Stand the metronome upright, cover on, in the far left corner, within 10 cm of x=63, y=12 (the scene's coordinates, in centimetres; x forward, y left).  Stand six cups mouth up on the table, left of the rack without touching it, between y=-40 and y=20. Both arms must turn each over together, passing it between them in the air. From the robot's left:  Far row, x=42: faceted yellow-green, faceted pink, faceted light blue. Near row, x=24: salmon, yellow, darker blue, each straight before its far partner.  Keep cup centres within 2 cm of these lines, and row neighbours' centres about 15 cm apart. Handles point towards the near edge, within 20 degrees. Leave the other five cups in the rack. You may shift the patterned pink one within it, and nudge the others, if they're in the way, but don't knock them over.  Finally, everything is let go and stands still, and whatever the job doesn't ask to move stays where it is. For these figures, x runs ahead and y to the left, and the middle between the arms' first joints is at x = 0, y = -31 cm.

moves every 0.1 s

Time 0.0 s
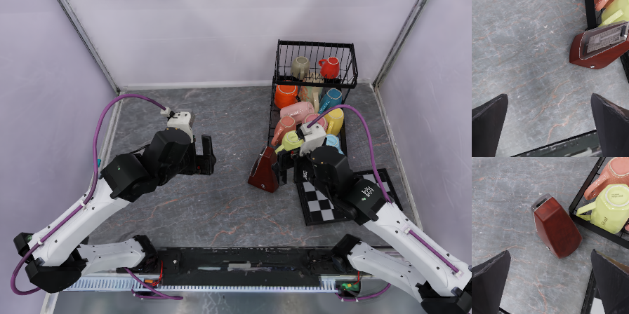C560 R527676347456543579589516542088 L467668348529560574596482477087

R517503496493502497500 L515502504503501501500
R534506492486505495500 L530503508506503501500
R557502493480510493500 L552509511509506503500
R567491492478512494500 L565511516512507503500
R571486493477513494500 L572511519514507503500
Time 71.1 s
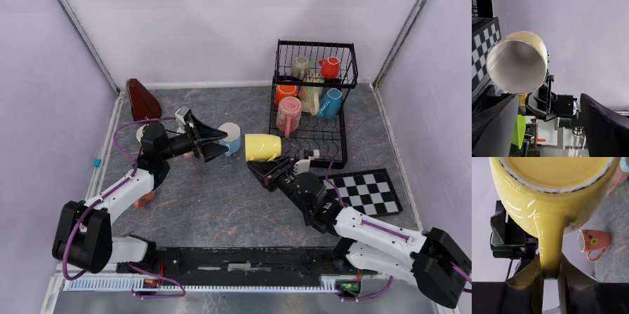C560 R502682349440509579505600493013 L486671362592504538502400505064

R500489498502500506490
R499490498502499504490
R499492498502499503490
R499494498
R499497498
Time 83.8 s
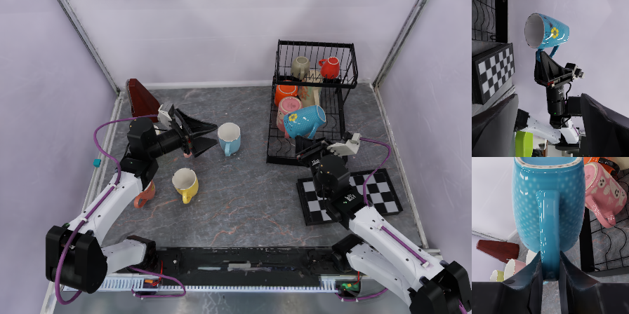C560 R540679368493510599566575497015 L478667365583512554512401504065

R435474470502489552490 L514479499501503489500
R434471473502490553490 L508482496502502493500
R433469477502491553490 L505485495503502495500
R441475480501492545490 L504488495502502496500
R449480483500492537490 L504490495502502497500
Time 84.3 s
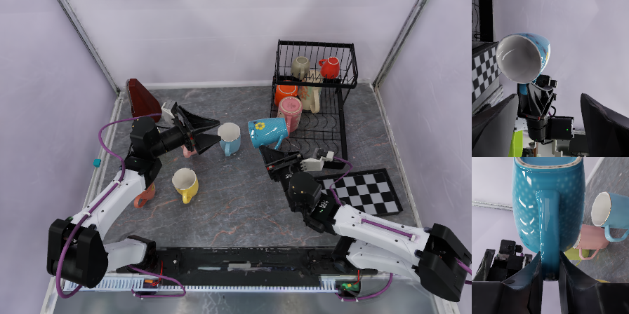C560 R510676357474504596521598501015 L481663366585505553504400505065

R471479488501495528490 L504492496
R487476493502497521490 L503494496
R496476496503499516490 L501496497
R497480496503498512490 L500497498
R496483495502497510490 L500498499
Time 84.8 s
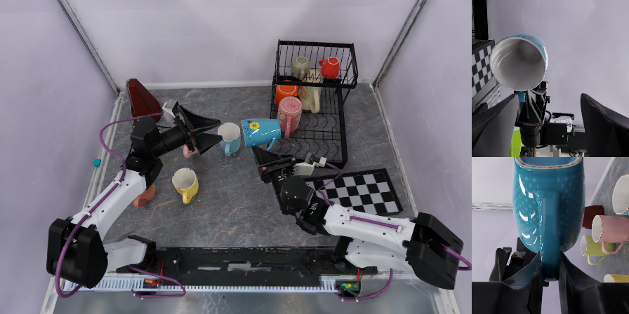C560 R506674356475499597506600502015 L482662366586504551502400504065

R494487494501496508490 L500498499
R493490494501496506490 L500498499
R494492495501496504490 L500498499
R496493497501497503490 L500498499
R498495499
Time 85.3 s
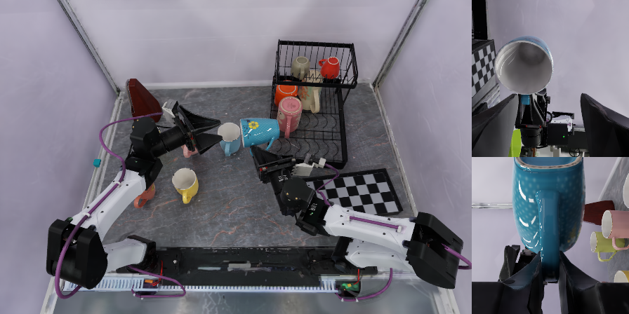C560 R505672355473497596500600503015 L482662365586503551502400503065

R499496499
R500496499
R500497500
R500498501
hold
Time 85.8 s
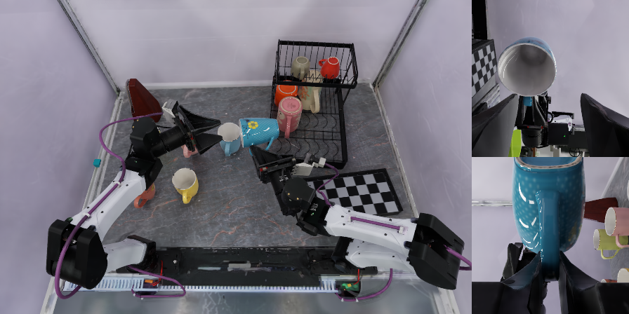C560 R505671355471496596499600503015 L482661365586503551502400503065

hold
hold
R500502501
R500503501
R500503500
R500503500 L512499504500498500500
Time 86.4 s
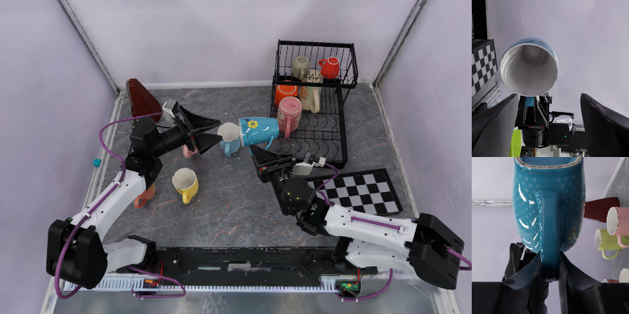C560 R505670355471496596498600504015 L482661365586503551502400503065

R500503500 L524498508
R500503501 L536498510
R500503501 L539498516500496500500
R500503500 L535498519500494500500
R500503500 L531495520501493499500
